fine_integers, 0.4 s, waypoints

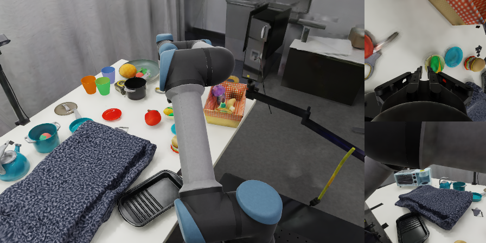R 583 -502 78, -18 19 -97, -67 69 26, 16. Camera -49 472 892, 38 -67 -64, -87 -50 0
58347,-50237,7781,11347,-28050,-3728,1581

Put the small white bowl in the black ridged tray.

57736,-49445,4585,11352,-28028,-3781,1595
